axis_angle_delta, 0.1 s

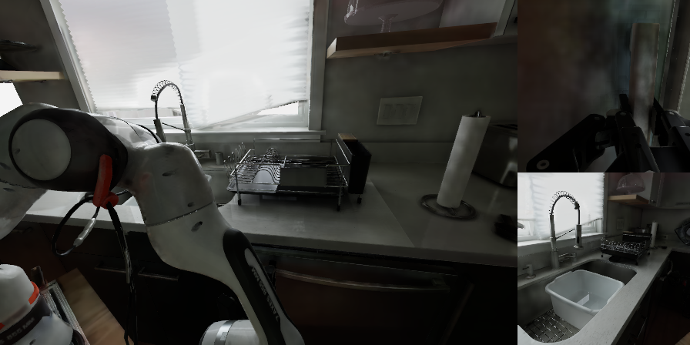R 479 -337 -90, 91 42 -1, 1 0 100, 21. Camera 103 -605 417, 72 57 -40, 60 -80 -5

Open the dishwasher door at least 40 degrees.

position: -5.0 -2.4 -0.9; rotation: -0.41 0.53 -0.74 1.2; gripper: 0.0
